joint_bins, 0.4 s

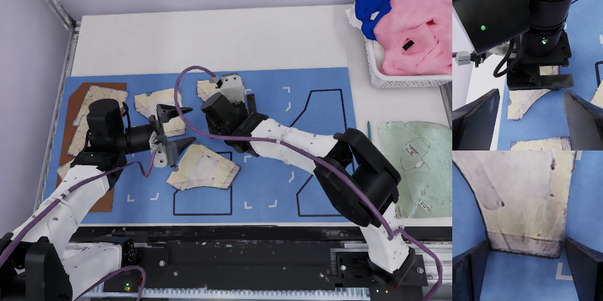R joints 50 125 86 -14 27 29, 381 56 21, 69 14 -71, 19 -98 -1, 79. L joints -4 72 35 6 64 72, 308 147 159, 30 -92 -23, -75 -8 -65, 66. Camera 4 6 849, 33 7 -94, 3 -100 -7

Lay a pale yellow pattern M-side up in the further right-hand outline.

122 114 138 97 113 131 210 128 128 128 128 128 128 189
